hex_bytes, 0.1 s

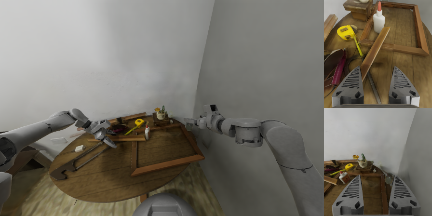R 217 405 496, -21 51 83, 97 0 25, 119. L -383 625 482, 42 89 18, 40 0 -92, 119. Base. Camera 706, 0 54 84, 100 0 0

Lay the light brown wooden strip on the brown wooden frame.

80080080080080080001A8137C28197F478C8C502B800800800
